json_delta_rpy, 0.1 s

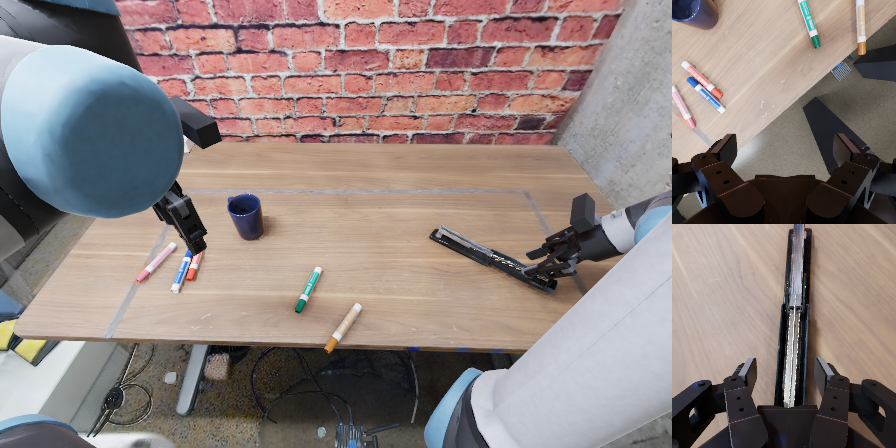R 460 -402 65, 21 49 -85, 84 -53 -10, 52. L 334 251 307, 0 1 -100, -68 -74 -1, 85. Camera 39 24 639, 68 2 -73, 2 -100 -1

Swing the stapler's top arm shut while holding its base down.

{"right": {"position": {"x": -5.9, "y": -9.8, "z": 1.5}, "rotation": {"roll": 1.6, "pitch": -2.5, "yaw": -1.1}}}
